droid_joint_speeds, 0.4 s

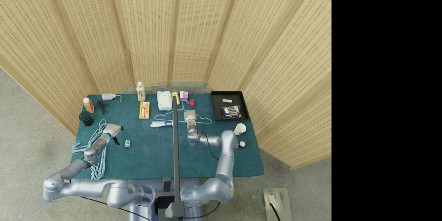R joints 68 -84 29 -89 13 62 -86, 511 -152 140, 0 23 -97, 100 -6 -1, 3, tips -8 100 113, -23 110 142, -25 78 87, -35 84 69, -49 88 54. L joints -7 -49 -57 -118 -9 11 94, 361 312 218, -4 -25 -97, 99 -12 -1, 89, tips -13 64 151, -8 140 159, 12 71 98, 28 78 86, 43 81 74. Camera -102 38 1413, 49 -2 -87, 0 -100 2

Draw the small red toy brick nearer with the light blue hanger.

[-0.12, -0.08, -0.07, 1.02, -0.04, -1.01, -0.13, 1.00, 0.000, 0.000, 0.000, 0.000, 0.000, 0.000, 0.000, 0.000, 0.000, 0.000, 0.000, 0.000, 0.000, 0.000, 0.000, 0.37, 0.12, -0.17, 0.09, 0.05, -0.39, 0.01, 0.03, 0.000, 0.000, 0.000, 0.000, 0.000, 0.000, 0.000, 0.000, 0.000, 0.000, 0.000, 0.000, 0.000, 0.000, 0.000]
